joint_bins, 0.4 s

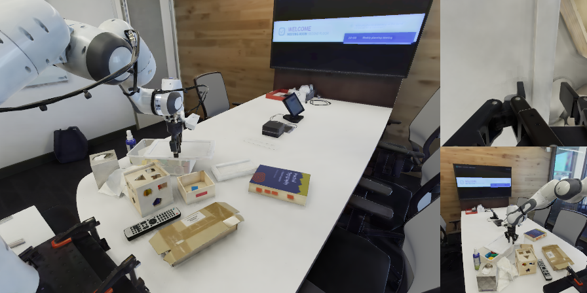R joints 10 63 15 -74 -16 134 -98, 682 265 136, -1 2 -100, -82 -57 -1, 44. Camera 79 -489 643, 69 57 -45, 63 -78 -2

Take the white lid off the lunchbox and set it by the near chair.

126 124 129 120 128 130 129 127
